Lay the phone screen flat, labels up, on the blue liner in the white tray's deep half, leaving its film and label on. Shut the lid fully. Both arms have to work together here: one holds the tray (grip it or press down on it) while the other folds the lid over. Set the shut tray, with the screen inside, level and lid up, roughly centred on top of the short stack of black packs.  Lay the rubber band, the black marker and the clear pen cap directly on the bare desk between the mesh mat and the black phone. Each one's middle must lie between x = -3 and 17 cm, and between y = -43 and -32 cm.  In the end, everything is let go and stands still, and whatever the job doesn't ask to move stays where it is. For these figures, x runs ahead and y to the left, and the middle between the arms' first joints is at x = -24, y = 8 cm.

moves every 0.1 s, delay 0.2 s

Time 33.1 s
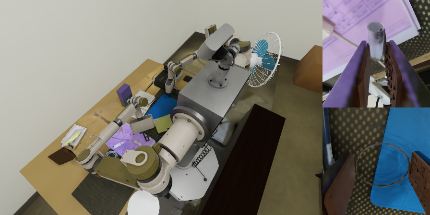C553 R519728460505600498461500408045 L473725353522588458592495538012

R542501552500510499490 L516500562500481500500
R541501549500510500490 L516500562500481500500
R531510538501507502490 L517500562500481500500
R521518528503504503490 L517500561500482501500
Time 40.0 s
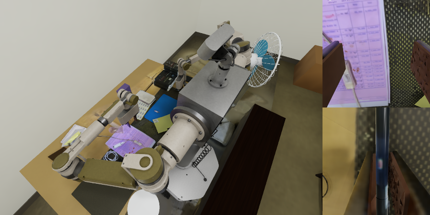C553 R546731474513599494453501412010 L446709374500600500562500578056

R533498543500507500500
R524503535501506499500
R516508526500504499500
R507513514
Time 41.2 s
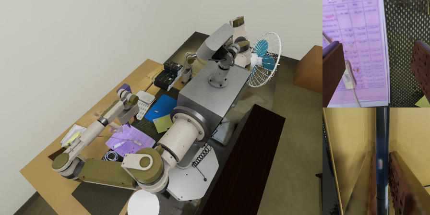C553 R560736495513599492444501417025 L446709374500600500562500578056

hold
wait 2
R498492498
R497484497
R488482488
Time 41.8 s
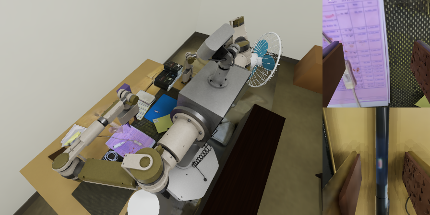C553 R560735494513599492444500417034 L446709374500600500562500578056

R480483479
R468490466500498500500
R461497458
R456499451499497500500
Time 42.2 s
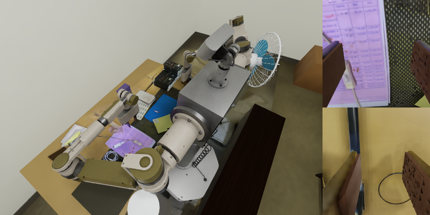C553 R553729486514599492444501417034 L446709374500600500562500578056

R455499450499497499500
R454499449499498499500
R454498448499497499500
R455498449499497499500
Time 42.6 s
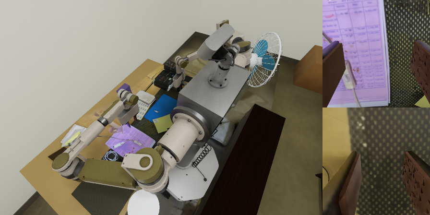C553 R534728465515599491446501416034 L446709374500600500562500578056

R454499448
R455499448499498500500
R456498448499497499500
R456498448499497499500
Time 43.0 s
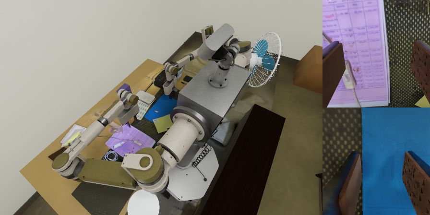C553 R517728447516598491448501415034 L446709374500600500562500578056

R455498447
R459500452499498499500
R464502458
R475507470
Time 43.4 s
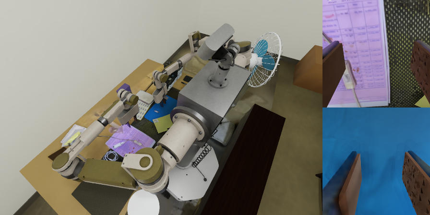C553 R498728426518598490450500413034 L446709374500600500562500578056

R487511483
R495507492
R499502498
hold
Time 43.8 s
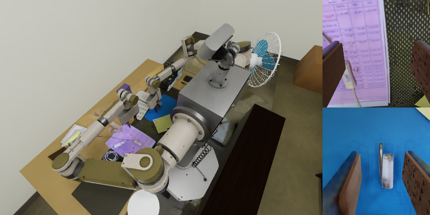C553 R489730416518598491451501413034 L446709374500600500562500578056

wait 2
R500504499500499500500
R500509499
R500510498500499500500
R500510498
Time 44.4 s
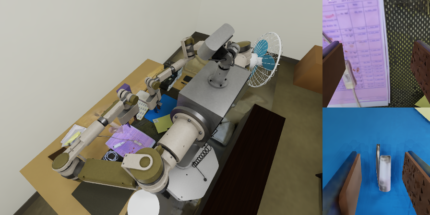C553 R489732416518598491452501413034 L446709374500600500562500578056

R500506498
hold
hold
hold
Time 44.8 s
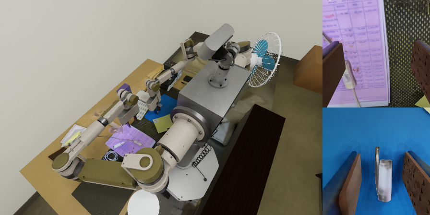C553 R489735415519598491452501412034 L446709374500600500562500578056

R500500500500499500473
R500500500500499500473
R500500500500500500493
hold
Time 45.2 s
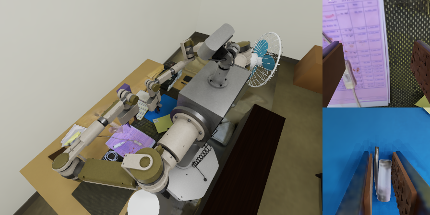C553 R489735415519598491453501412014 L446709374500600500562500578056

hold
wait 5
R501492502
R502484503
R511484511
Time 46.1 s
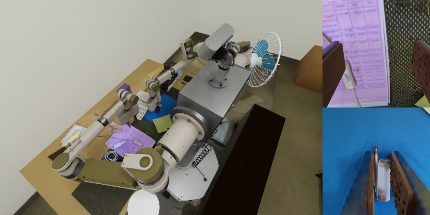C553 R489734415519598491453501412012 L446709374500600500562500578056

R520486522500501500490
R531492533
R539498541500502500504
R544501546500503500500
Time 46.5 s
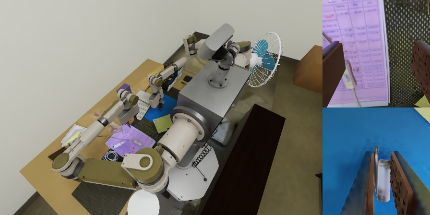C553 R497728422518598490452500412012 L446709374500600500562500578056

R546502548500503500490
R547501548
R548501549501503499504
R548501548501503499500
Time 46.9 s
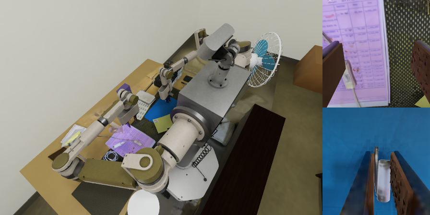C553 R516728442518598490450500413012 L446709374500600500562500578056

R548501548500503500490
R547501548500503500490
R547501548500503500504
R546501545500503500500
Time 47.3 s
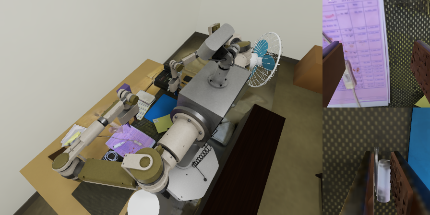C553 R534728459518598490448501415012 L446709374500600500562500578056

R544500543501503499490
R532506532
R523513523500502500504
R513516512
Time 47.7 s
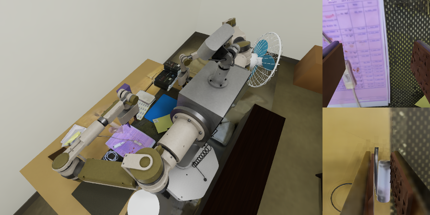C553 R552729477518598489445501416012 L446709374500600500562500578056

R506517505500501500490
R502510501
R501502500500500499504
hold
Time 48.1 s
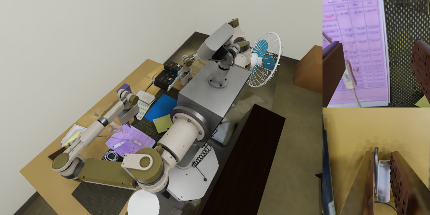C553 R557735482518598489444501417012 L446709374500600500562500578056

R500500499500500500490
hold
R500500500500500500504
R500500500500500500537
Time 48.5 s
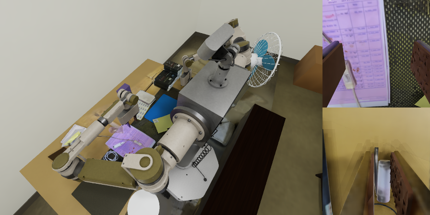C553 R557736482518598489444500417012 L446709374500600500562500578056

R500500500500500500536
R500500500500500500516
hold
hold
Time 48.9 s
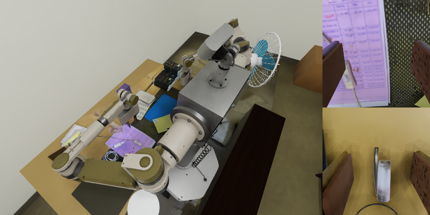C553 R557736482518598489444500417048 L446709374500600500562500578056

hold
R500492500
R500484500
R500469504499500500500
R501456508499500499500
R500451514499500498500
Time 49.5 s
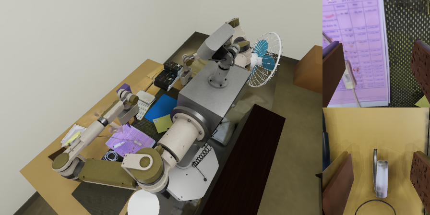C553 R557729481519597487444500417048 L446709374500600500562500578056

R499451517498500497500
R499464513
R498478509500500499500
R500489505
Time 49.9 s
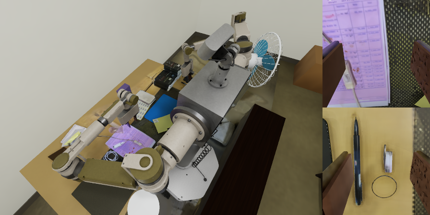C553 R558710487522596485444500417048 L446709374500600500562500578056

R499497502
hold
hold
hold
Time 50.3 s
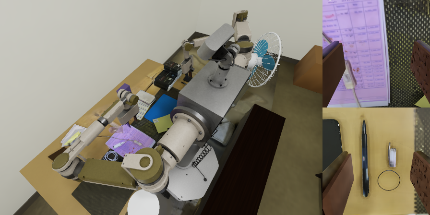C553 R558708488524596485444501417048 L446709374500600500562500578056

hold
hold
hold
hold
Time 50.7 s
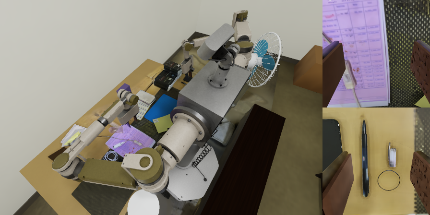C553 R558708488524596485444501417048 L446709374500600500562500578056

hold
hold
hold
hold
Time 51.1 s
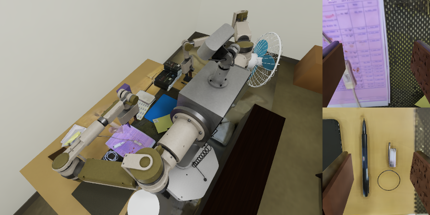C553 R558708488524596485444501417048 L446709374500600500562500578056

hold
hold
hold
hold
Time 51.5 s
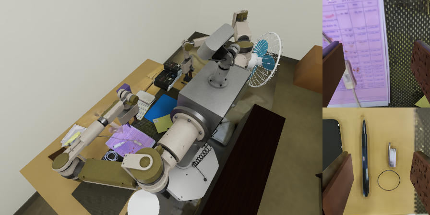C553 R558708488524596485444501417048 L446709374500600500562500578056

done
